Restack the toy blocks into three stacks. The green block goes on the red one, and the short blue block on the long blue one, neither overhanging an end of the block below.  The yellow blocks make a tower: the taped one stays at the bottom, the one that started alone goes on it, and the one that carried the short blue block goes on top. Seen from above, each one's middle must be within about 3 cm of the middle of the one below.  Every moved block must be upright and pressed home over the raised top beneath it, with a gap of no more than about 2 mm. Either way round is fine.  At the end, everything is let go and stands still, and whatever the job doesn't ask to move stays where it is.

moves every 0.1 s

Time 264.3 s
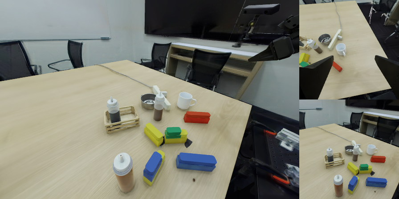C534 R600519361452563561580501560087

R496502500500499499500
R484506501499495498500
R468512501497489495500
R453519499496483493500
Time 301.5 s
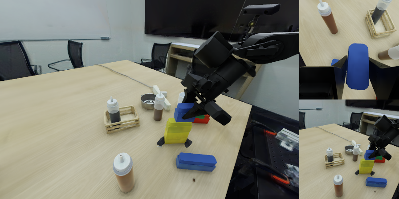C534 R527556316444582490483500599028

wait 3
R500502497
R502510491500502501490
R504521484500505500490
R508530477500507499490
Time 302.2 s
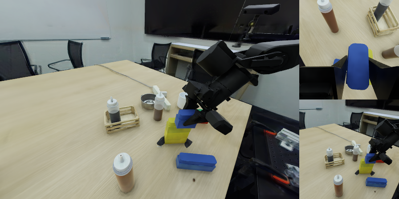C534 R528562311443582493487500599028

R513535473500507499490
R517537471500507500490
R520535472499508501490
R522531476499508501490
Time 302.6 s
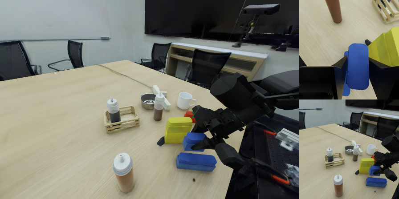C534 R536576300443582498497500600028

R519523483500506501490
R513514490500503500490
R505505496
hold
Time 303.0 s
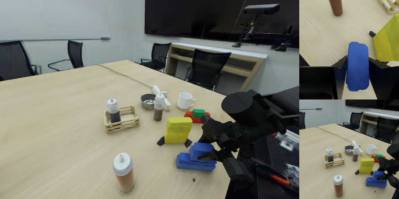C534 R540581296443582501501499600028

hold
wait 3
R500503500
R500506500
R500508500
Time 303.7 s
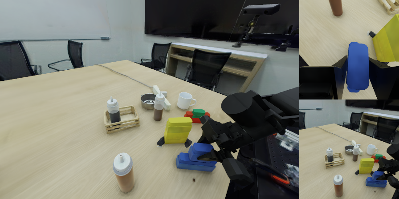C534 R540582296443582501501499600028

R500509500
R501508500
R500507500
R500506500
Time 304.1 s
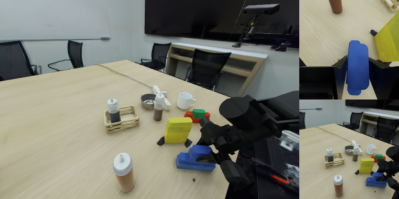C534 R540584296443582501501499600028

R501506500
R501506500
R500506500
R501505500
